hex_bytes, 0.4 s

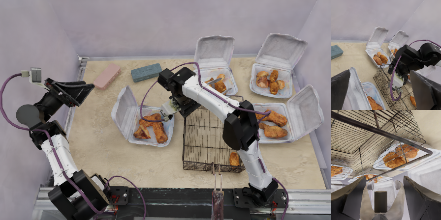R 84 837 529, 23 94 25, -56 -8 83, 57. L -301 609 457, 61 -13 78, 60 -57 -56, 87. Camera 986, -5 87 50, 100 5 0

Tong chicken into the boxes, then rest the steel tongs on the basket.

83680287C7FC7F37EB62E800800800800800800000
